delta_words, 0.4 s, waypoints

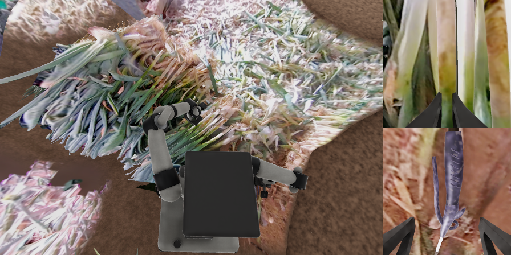R 471 1449 316, 0 100 -1, -99 1 10, 67. L 22 1135 631, 14 98 13, 74 -1 -68, 10. Camera 1558, 0 89 46, 100 0 0

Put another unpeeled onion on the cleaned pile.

R right 0 tipaway 0 open 1 L left 1 down 6 tipaway 1 cw 1 close 3
